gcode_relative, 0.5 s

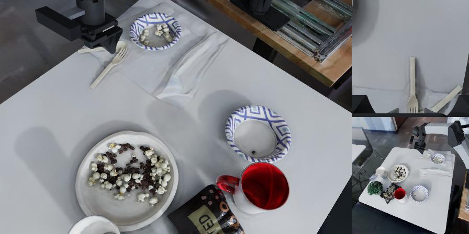R 469 -131 88, 29 6 -96, 25 -97 1, 41. Camera 648 329 578, -31 -34 -88, -74 67 0

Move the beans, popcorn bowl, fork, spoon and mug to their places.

G91 G1 X0.1 Y-1.9 Z0.5 A0.2 B0.0 C0.0 S40.4
